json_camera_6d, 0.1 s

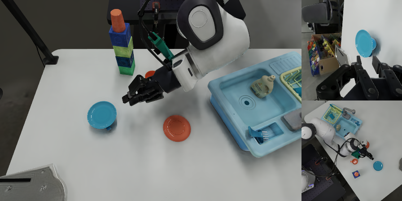R -65 -1 498, -83 44 35, 49 28 83, 31. Camera 558, 0 -46 -89
{"arm": {"position": [-0.065, -0.001, 0.498], "rotation": [-0.265, -0.856, 0.444, 0.493, 0.275, 0.825], "gripper": 0.031}}

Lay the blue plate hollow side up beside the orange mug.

{"arm": {"position": [-0.069, 0.000, 0.517], "rotation": [-0.270, -0.857, 0.439, 0.493, 0.268, 0.828], "gripper": 0.032}}
